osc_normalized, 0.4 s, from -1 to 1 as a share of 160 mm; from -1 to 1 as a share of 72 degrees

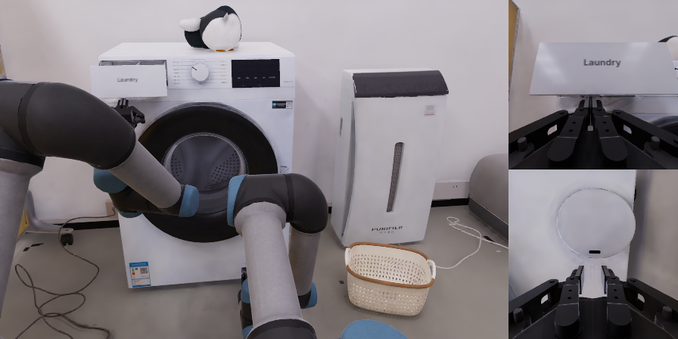R 766 -135 91, 100 -1 0, 0 -1 -100, 24. L 715 202 736, 93 0 37, 0 -100 0, 1. Camera -414 0 991, 91 -13 -38, -14 -99 0

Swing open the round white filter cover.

[-0.045, -0.073, -0.001, -0.001, -0.003, 0.002, 0.43, -0.195, 0.003, -0.078, 0.000, 0.000, 0.000, 1.00]
